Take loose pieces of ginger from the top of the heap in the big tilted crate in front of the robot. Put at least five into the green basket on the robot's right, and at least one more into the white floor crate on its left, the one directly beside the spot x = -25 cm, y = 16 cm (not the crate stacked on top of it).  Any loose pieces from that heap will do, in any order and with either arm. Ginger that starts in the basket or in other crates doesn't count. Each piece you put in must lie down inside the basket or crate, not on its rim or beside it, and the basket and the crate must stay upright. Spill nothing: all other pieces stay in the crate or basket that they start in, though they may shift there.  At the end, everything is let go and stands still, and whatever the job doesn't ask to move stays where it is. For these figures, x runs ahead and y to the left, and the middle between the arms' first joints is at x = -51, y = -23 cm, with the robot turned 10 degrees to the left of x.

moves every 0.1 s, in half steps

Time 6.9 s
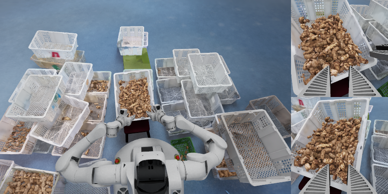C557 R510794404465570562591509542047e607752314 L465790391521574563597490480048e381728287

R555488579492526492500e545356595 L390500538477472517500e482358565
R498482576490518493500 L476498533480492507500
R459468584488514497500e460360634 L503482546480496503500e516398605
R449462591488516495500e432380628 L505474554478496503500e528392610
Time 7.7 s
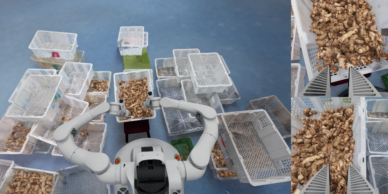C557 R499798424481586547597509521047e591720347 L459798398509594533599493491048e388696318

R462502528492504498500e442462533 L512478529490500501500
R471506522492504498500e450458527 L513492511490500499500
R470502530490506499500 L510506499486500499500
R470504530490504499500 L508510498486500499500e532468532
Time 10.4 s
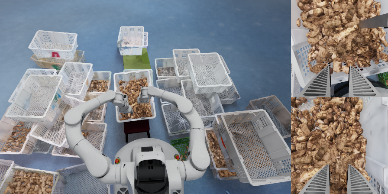C557 R489811433487594532599510512047e563712355 L463805400511598515599490494048e405682334

R499534510 L491538514504502506500e523500517
R500524508 L493520520506504506500
R500520508 L493514520506504504500
R500518508 L489518515504502504500
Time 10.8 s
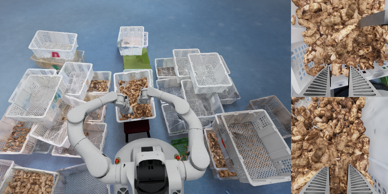C557 R489816435487594532599510512047e560715355 L464810401511598515599490494048e408682336

R500516506 L487520513
R500514506 L487518511504502504500
R502508504502498498460 L487512509504504504460e510496505
R502504502502498498460 L487508509504504504460e508492504
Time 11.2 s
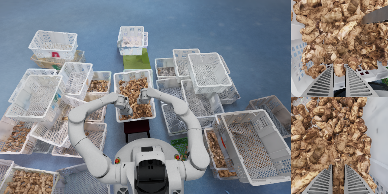C557 R489818435487594532599509512027e559716354 L464813401511598514599490494028e409683337

R502500502500500498470 L491496518506502504470
R502500504500500500475 L489498515504502504474
R502500502500500500475 L487502511504502504474
R502500502500500500475 L490502507504502504474
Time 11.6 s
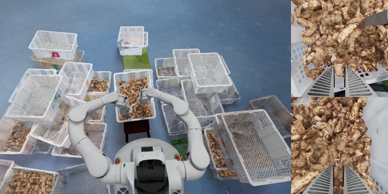C557 R489818435487594532599509513025e559716354 L464812402510598516599491494026e410682337

R500486502 L492486506
R500470502 L494470506
R500442502 L498446504
R500424504 L504430498
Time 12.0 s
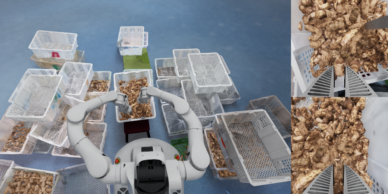C557 R489812435487594531599509512025e560713355 L461806404507598518600494493026e409679335

R500430506 L510436495
R500444506 L510450495
R500468506 L510472493
R500484504 L512488493e508486498
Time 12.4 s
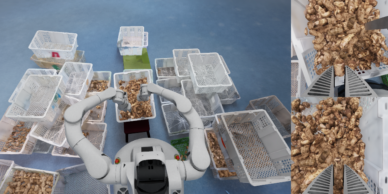C557 R489805435487594532599509513025e561709356 L461798404507598518600494493026e408675334

R498492502 L511496491e508490500
R498492504 L514494495
R498492504 L514496493
R500492504 L515498491
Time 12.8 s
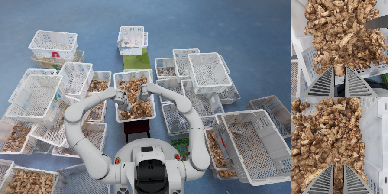C557 R489804435487594532599509513025e561709356 L461798403508598517600493493026e409674334

R500492504 L508498494
R500496502 L504498498
hold
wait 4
R517492487 L482502491
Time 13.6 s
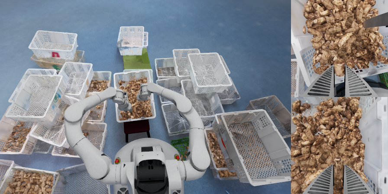C557 R489803435487594532599509513025e563708356 L462797403509598517599492493026e408674333

R534482472 L465502484502498502490
R546476465500500498490 L445502479502498504490
R552472463 L433500482506496506490
R556474461498500500490 L423500483508498508490
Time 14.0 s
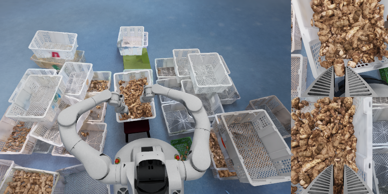C557 R497799427488594531599508514025e575703355 L454798397508598517600492496026e402673327

R560476459 L425500486508498508490e466486462
R561480457498500498490e565454482 L425500486506496508490e470486462
R559484457e559452479 L430492494508498508490
R552480463500498500490 L426496492508498508490
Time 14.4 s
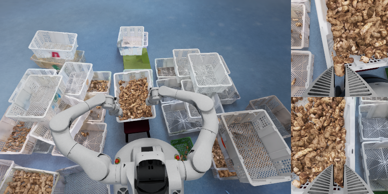C557 R509796418489595529599507514025e588696351 L442798392505598518600495499026e395672320

R554488459 L425500484508498508490
R557498455498500500490 L425500484508498508490
R559502457e552472469 L427502482506498508490
R560504459500500498490e550470467 L427506484506498508490e473502454
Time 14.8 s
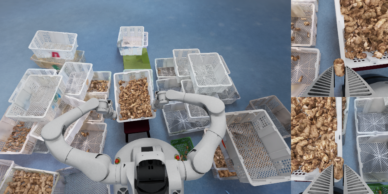C557 R521796408490596527599506515025e600692345 L430799386502598520600498501026e388674310

R552494463500498500490 L427510484508496508490e475504454
R552502461 L432508490510498509490
R555510455498498500490 L434512490510498507490
R553516455e542488460 L435522484506498506490
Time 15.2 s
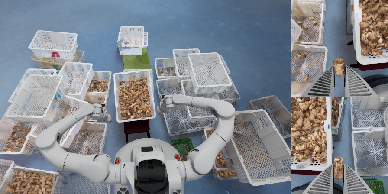C557 R532798399490596526599506515025e609691338 L419802381498597523600501504026e383677301

R553520457498498498490e538486460 L437528482506496508490e482518463
R546516465 L439534482506496508490e486516467
R546526463 L444524497510498507490
R544536461498498500490 L446532497508498508490
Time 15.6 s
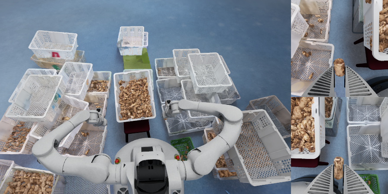C557 R542803391491596525599504517025e617691330 L409809377495597525600504507026e380682294

R540540462e526506467 L451542487506498508490
R538548464e522506471 L451548485506498508490
R532544472500498500490 L453550483504496506490
R532548472 L452542491506496506490
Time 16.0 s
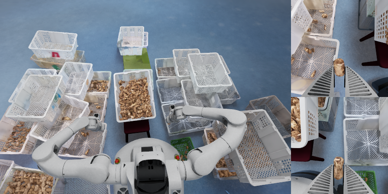C557 R551812385492597524598503518025e621693324 L402820370492597525599506510026e378687290

R532556468498500500490 L448536499508498508490
R532562464496500500490 L448530507510498509490
R530562464 L448534503510498509490
R532562464496498500490 L448536501510498509490
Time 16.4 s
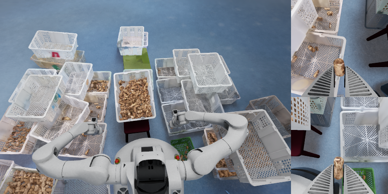C557 R558823379493597523598503518025e624698319 L394828368488595528599509513026e378689290

R532562464 L448542495508498508490
R534562464 L449550481506500508490
R534562464496500500490 L451550477506500508490
R534562464 L451550477506500506490
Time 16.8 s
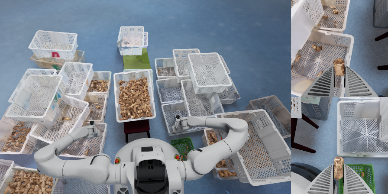C557 R564834373493597521598503520025e627703315 L386837366484594529598512517026e378692291

R536562466496500500490 L451550477506500506490
R534562464 L451550475508500506490
R536562464496498498490 L453550475506500506490
R536564462 L453550475506500506490
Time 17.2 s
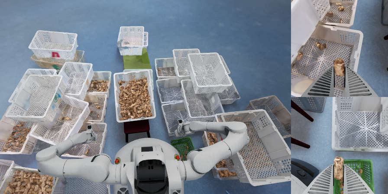C557 R572846367494598520598502520025e628706312 L379847362481593531597513520026e378696292

R536564462 L453550475506500508490
R534564460496500500490 L457554477504500508490
R534562462 L459558478502502508490
R536562462496498498490e503528484 L466564472500502506490e510538537
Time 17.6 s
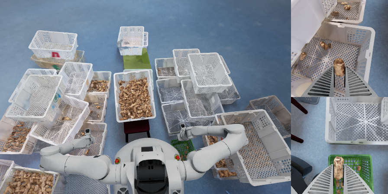C557 R579857362495598519598501521025e628710310 L370856360477591535596516522026e379701298

R536564460e503530484 L474568470500500504490e512544537
R539566452 L478574465
R537564454496498500490 L484576469
R535564458 L489572483
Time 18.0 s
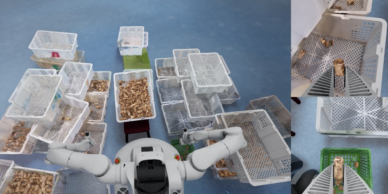C557 R586868356495598517598501522025e628715309 L366868358475590535596517523026e383709306

R534566460496498498490 L491572485
R530568462 L495574486
R524570467496498500490 L497574488
R520574471 L499572488
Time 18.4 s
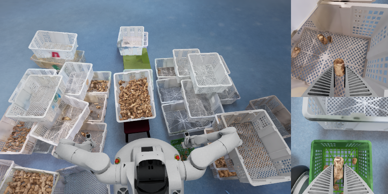C557 R592881352496599516598500522025e626721311 L364881358475590535596517523026e389721314

R516576473 L499572490
R510578473e480558505 L499572490
R505576476e478560501 L499570490e532568500
R506554470 L501546488e518546495
